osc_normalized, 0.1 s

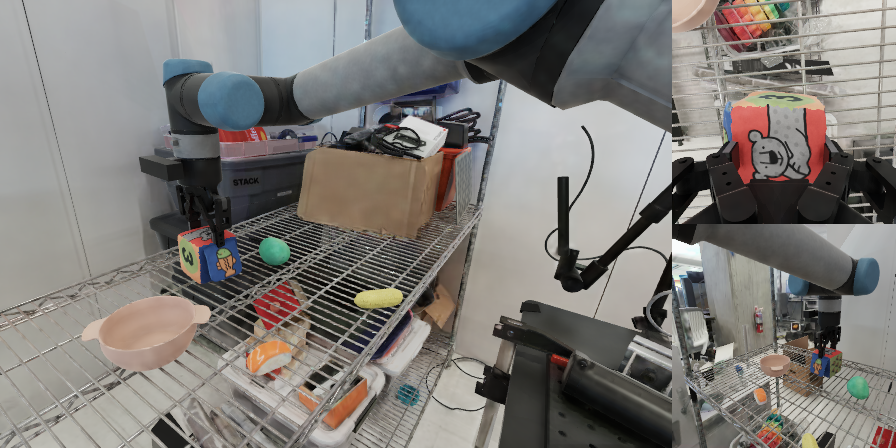R 873 -20 92, -1 0 -100, 100 -7 -1, 65. Camera 350 332 358, 51 -78 -36, -83 -56 4

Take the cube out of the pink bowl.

[0.000, -0.001, -0.004, 0.000, 0.000, 0.000, 0.40]
